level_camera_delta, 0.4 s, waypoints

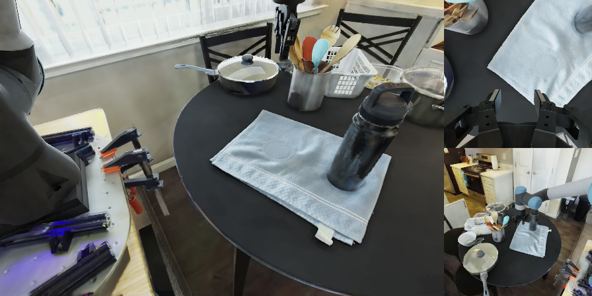R 149 211 585, 0 100 0, 4 0 -100, 45. Camera 484, -2 69 72, 100 4 0

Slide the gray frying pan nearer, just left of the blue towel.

R370549668500501501505
